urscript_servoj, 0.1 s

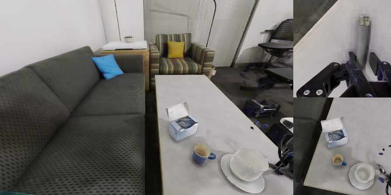R joints -11 78 -5 -109 -29 191 -19, 426 -85 14, 1 -1 -100, -56 83 -2, 31. Camera 282 464 511, 83 -13 -55, -17 -99 -2
servoj([-0.1892, 1.3644, -0.0868, -1.9072, -0.5012, 3.3295, -0.3263])
rq_move(165)

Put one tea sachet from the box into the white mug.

servoj([-0.2011, 1.3554, -0.0739, -1.9115, -0.5074, 3.3137, -0.3261])
rq_move(156)
